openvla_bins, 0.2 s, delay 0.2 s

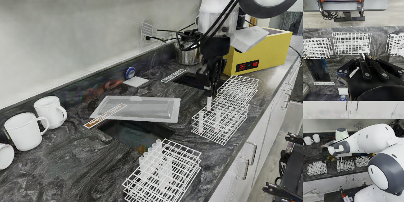R 168 -28 598, 6 86 51, -66 42 -62, 12. Camera 414, -7 -87 -49

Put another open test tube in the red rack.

146 95 148 129 138 134 0
